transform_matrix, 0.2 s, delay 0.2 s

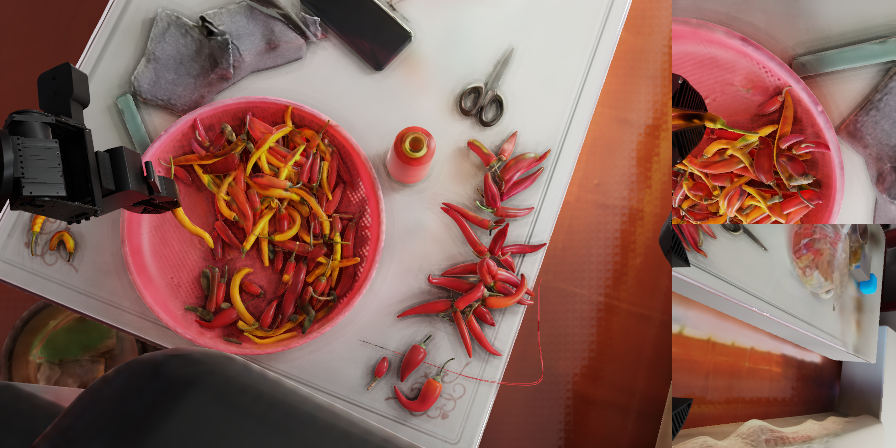R 465 -344 198, 77 22 -59, 26 -97 -2, 94. L 256 279 94, 16 -31 -94, 56 -76 34, 8. Camera 155 2 967, 17 7 -98, 37 -93 0
right matrix: 0.577 0.261 0.774 0.465 0.144 -0.965 0.219 -0.344 0.804 -0.015 -0.595 0.198; gripper: 0.094
left matrix: 0.817 0.555 0.158 0.256 0.575 -0.758 -0.309 0.279 -0.052 0.343 -0.938 0.094; gripper: 0.008

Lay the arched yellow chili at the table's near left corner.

left matrix: 0.967 0.246 -0.066 0.214 0.201 -0.895 -0.398 0.357 -0.157 0.371 -0.915 0.097; gripper: 0.005
